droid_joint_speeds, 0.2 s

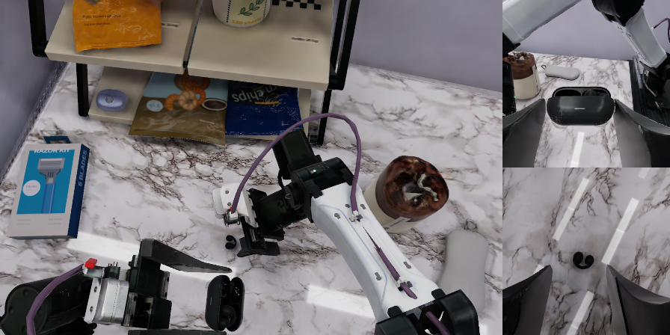R joints 34 134 109 -58 -55 -81, 321 62 53, -41 72 -56, 88 48 -1, 58. L joints -30 69 13 79 47 -17, 190 48 228, 19 -95 25, -98 -19 0, 69. Camera 156 -5 777, 38 10 -92, 25 -97 0

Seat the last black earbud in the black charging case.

[0.00, 0.00, -0.01, 0.02, 0.00, 0.02, 0.44, 0.00, 0.00, 0.00, 0.00, 0.00, 0.00, 0.73]
